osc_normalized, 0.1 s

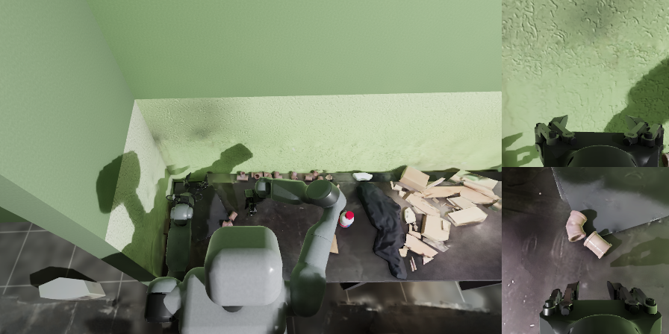R 486 -40 76, -3 30 -95, 98 18 2, 45. L 653 219 219, 95 -13 -28, -14 -99 -1, 89. Camera -87 -47 1479, 53 -1 -85, -2 -100 1

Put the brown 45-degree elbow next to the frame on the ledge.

[-0.044, 0.124, 0.004, -0.003, 0.018, 0.110, 0.00, 0.000, 0.000, 0.000, 0.000, 0.000, 0.000, -1.00]
